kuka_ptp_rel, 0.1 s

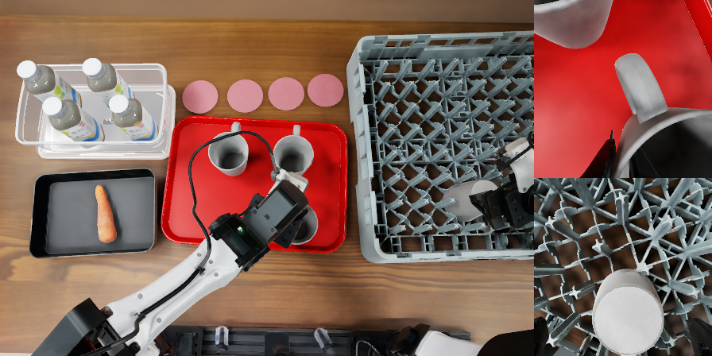R joints -38 94 76 -62 -22 -64, 301 -402 166, 36 21 -91, 47 -88 -1, 88. L joints -44 93 54 -24 -3 -17, 266 -13 84, 35 -29 -89, -47 -88 10, 11. Camera 145 5 880, 23 2 -97, 2 -100 -2

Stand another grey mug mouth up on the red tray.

R: PTP_REL {A1 0.08, A2 -0.04, A3 -0.06, A4 0.05, A5 0.07, A6 0.03}
R: GRIP(88.1)
L: PTP_REL {A1 -0.04, A2 -0.02, A3 -0.02, A4 0.01, A5 0.02, A6 -0.14}
L: GRIP(0.0)
